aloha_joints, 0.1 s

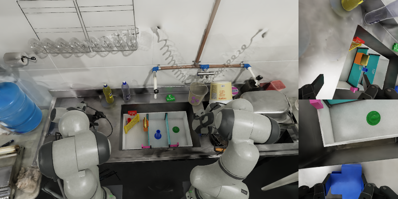R joints -24 15 9 -150 -11 164 -89, 408 -404 12, -1 0 -100, 99 -12 -1, 61. L joints 85 -15 -71 -148 -71 128 43, 461 313 164, 31 -51 -80, 32 -74 60, 79. Camera -122 16 1250, 56 -3 -83, -5 -100 0
[1.488, -0.260, -1.239, -2.590, -1.237, 2.231, 0.743, 0.90, -0.423, 0.269, 0.158, -2.626, -0.193, 2.870, -1.555, 0.69]

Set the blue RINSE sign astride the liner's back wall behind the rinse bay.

[1.462, -0.268, -1.215, -2.607, -1.270, 2.195, 0.765, 0.99, -0.438, 0.246, 0.186, -2.635, -0.167, 2.857, -1.568, 0.24]
